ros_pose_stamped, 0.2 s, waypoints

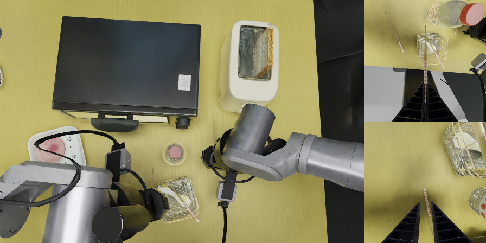R 298 -130 59, -24 4 -97, 16 99 0, 21. L 210 47 253, -6 -22 -97, 26 -94 20, 5. Camera 300 3 872, 15 -4 -99, 0 -100 4
right_pose: {position: {x: 0.2983, y: -0.1300, z: 0.0594}, orientation: {x: -0.078, y: -0.989, z: -0.011, w: 0.124}}
right_gripper: {position: 0.0208}
left_pose: {position: {x: 0.2098, y: 0.0473, z: 0.2529}, orientation: {x: 0.985, y: 0.128, z: -0.047, w: 0.107}}
left_gripper: {position: 0.0052}

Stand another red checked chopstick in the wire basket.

right_pose: {position: {x: 0.2991, y: -0.1299, z: 0.0542}, orientation: {x: -0.060, y: -0.990, z: -0.012, w: 0.125}}
right_gripper: {position: 0.0217}
left_pose: {position: {x: 0.2092, y: 0.0443, z: 0.2569}, orientation: {x: 0.984, y: 0.133, z: -0.051, w: 0.110}}
left_gripper: {position: 0.0000}
